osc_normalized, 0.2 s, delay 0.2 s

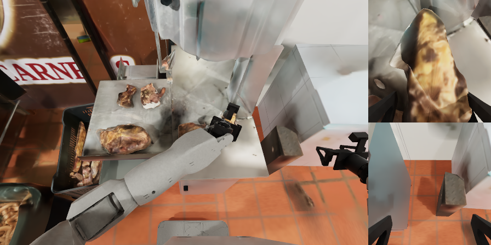R 413 -500 233, 76 3 -65, 4 -100 0, 89. L 530 -121 192, 54 -30 -79, -46 -89 2, 73. Base. Head 0 61. Camera 160 59 890, 49 0 -87, 0 -100 0

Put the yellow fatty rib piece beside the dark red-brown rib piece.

[0.000, 0.000, 0.000, 0.000, 0.000, 0.000, -0.98, -0.033, 0.308, 0.008, 0.013, 0.018, -0.003, 0.27, 0.000, 0.000, 0.000, 0.000, 0.000]
